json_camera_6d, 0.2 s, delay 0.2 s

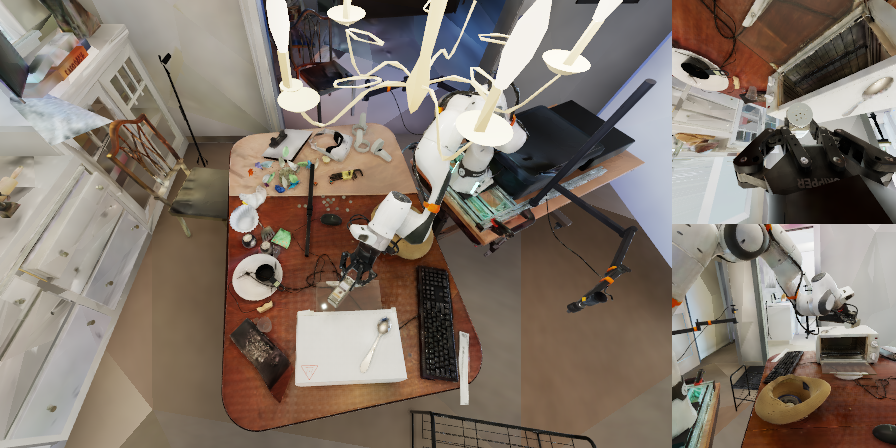R 38 203 949, -48 83 28, 76 55 -35, 40. Camera 1195, 0 -55 -84
{"arm": {"position": [0.038, 0.203, 0.949], "rotation": [0.447, -0.046, 0.893, 0.756, 0.553, -0.350], "gripper": 0.040}}

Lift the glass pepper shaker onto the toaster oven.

{"arm": {"position": [0.072, 0.260, 0.908], "rotation": [0.429, -0.073, 0.900, 0.785, 0.522, -0.333], "gripper": 0.000}}
